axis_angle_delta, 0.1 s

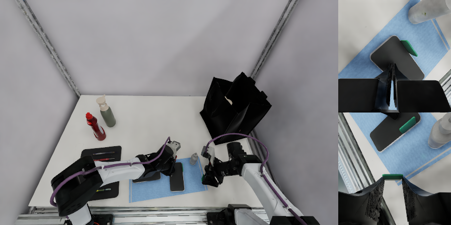R 163 -203 83, 11 73 -68, 81 -46 -37, 37. L 224 -63 27, 33 -57 -75, -56 -76 33, 0. Camera -49 -19 842, 62 -3 -79, -2 -100 2

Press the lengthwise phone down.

right position: -0.4 4.1 1.6; rotation: 0.68 -0.50 0.53 17.3; gripper: 0.0
left position: -0.3 0.4 -0.6; rotation: 0.78 0.61 -0.11 1.6
